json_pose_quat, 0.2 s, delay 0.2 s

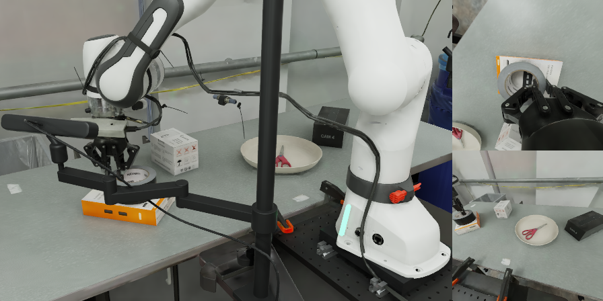R 496 357 83, -2 1 -100, 69 73 -1, 23. Camera -486 691 601, 76 -51 -41, -56 -83 0
{"arm": {"position": [0.496, 0.357, 0.083], "rotation": [0.012, -0.370, -0.929, -0.002], "gripper": 0.023}}

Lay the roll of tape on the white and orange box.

{"arm": {"position": [0.502, 0.363, 0.080], "rotation": [0.000, -0.369, -0.929, 0.003], "gripper": 0.000}}
